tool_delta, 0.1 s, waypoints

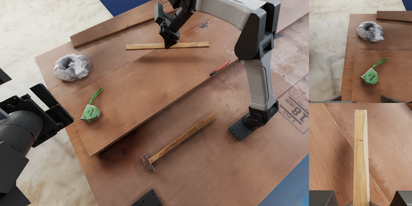R 64 515 527, -55 83 -2, -2 1 100, 26. L -266 337 85, -43 67 60, 81 0 58, 74. Camera 584, 0 93 38, 100 0 0

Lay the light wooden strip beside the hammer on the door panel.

R513392470508503483474 L500500500500500500500
